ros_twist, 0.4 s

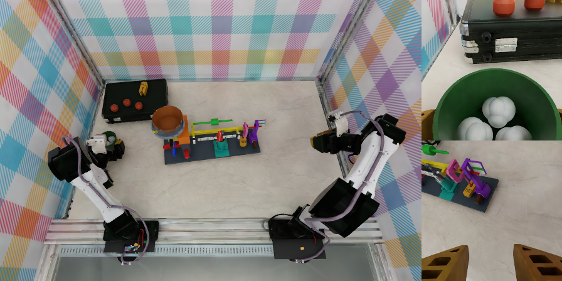R 256 -354 241, 54 54 -64, 51 -82 -26, 36. L 372 459 33, 97 0 -26, 0 -100 0, 90. Camera -163 1 960, 50 1 -87, -1 -100 -1

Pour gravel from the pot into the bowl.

right_twist: {linear: {x: 0.000, y: 0.002, z: 0.001}, angular: {x: 0.01, y: 0.00, z: 0.00}}
right_gripper: {position: 0.036}
left_twist: {linear: {x: 0.000, y: 0.000, z: 0.000}, angular: {x: 0.00, y: 0.00, z: 0.00}}
left_gripper: {position: 0.049}
